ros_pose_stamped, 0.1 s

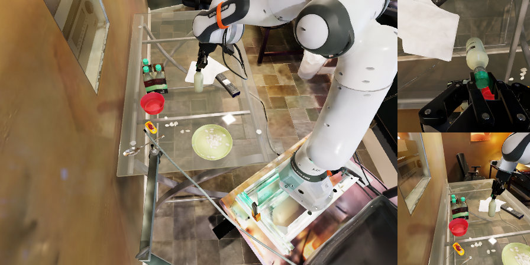R 621 73 178, 17 24 -96, -84 54 -1, 26. Camera -49 527 898, 44 -29 -85, -56 -83 0
pose: {position: {x: 0.6210, y: 0.0730, z: 0.1776}, orientation: {x: -0.473, y: 0.869, z: 0.067, w: 0.132}}
gripper: {position: 0.0260}

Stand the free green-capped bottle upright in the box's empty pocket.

pose: {position: {x: 0.6173, y: 0.0710, z: 0.1870}, orientation: {x: -0.469, y: 0.872, z: 0.066, w: 0.124}}
gripper: {position: 0.0002}
